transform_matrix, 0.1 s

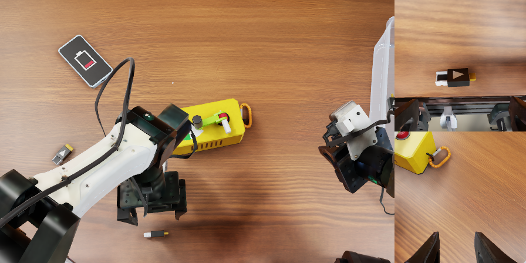R 237 -217 152, 52 39 -77, 60 -80 0, 28. L 128 99 65, -40 -6 -91, 7 -100 3, 72. Camera 19 35 906, 31 -2 -95, -1 -100 1
right matrix: 0.608 0.605 0.515 0.237 0.465 -0.797 0.386 -0.217 0.644 0.005 -0.765 0.152; gripper: 0.028
left matrix: 0.911 0.074 -0.405 0.128 0.057 -0.997 -0.056 0.099 -0.408 0.028 -0.913 0.065; gripper: 0.072

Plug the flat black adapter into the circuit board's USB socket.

right matrix: 0.608 0.604 0.515 0.237 0.465 -0.797 0.386 -0.217 0.643 0.004 -0.766 0.152
left matrix: 0.901 0.082 -0.427 0.119 0.078 -0.997 -0.026 0.105 -0.427 -0.010 -0.904 0.054
